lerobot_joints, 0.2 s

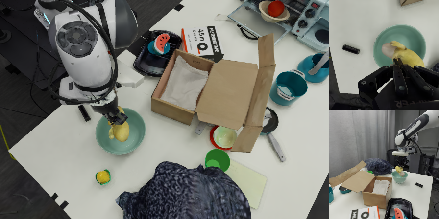R joints -3 31 -22 -96 11 125 58, 623 -258 155, -2 -2 -100, 100 6 -2, 5. Camera 925 -379 790, -28 35 -89, 78 63 0
{"j1.pos": -3.1, "j2.pos": 30.7, "j3.pos": -22.2, "j4.pos": -95.9, "j5.pos": 11.3, "j6.pos": 124.5, "j7.pos": 58.1, "grip.pos": 6}

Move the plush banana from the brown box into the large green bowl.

{"j1.pos": -5.4, "j2.pos": 34.9, "j3.pos": -20.3, "j4.pos": -93.5, "j5.pos": 14.2, "j6.pos": 127.2, "j7.pos": 54.8, "grip.pos": 0}
